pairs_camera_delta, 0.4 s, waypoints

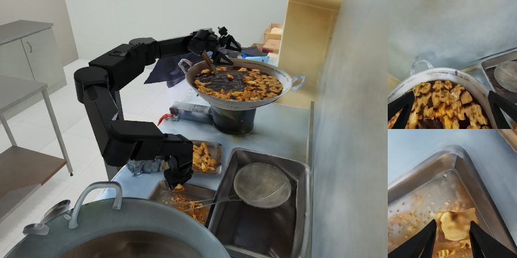R -73 230 1161, -17 74 65, 77 -31 56, 43. L 181 -320 1252, 88 47 -7, -43 74 -52, 99. Camera 924, 0 -83 -56

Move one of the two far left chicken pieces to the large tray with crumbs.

R: position x=-1 y=+54 z=+7 rotation rx=-2.8 ry=-2.9 rz=+0.3 grip=-3
